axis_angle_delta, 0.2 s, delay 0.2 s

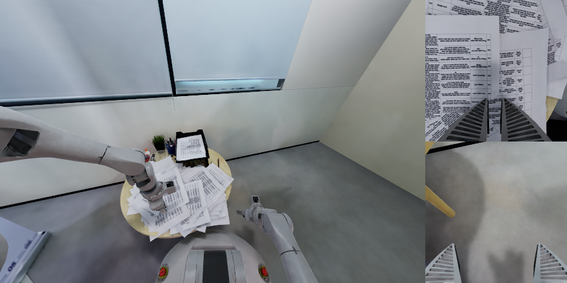R 425 -227 -89, 49 0 -87, -2 -100 -1, 119. L 372 277 52, 6 -3 -100, -89 -45 -4, 19. Base. Camera 47 24 756, 82 -2 -58, -1 -100 2

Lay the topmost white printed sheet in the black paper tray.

right position: 0.0 0.0 0.0
left position: 0.0 -0.1 -0.6; rotation: -0.06 -1.00 0.06 0.1; gripper: 2.0
base: 0.0 0.0 0.0
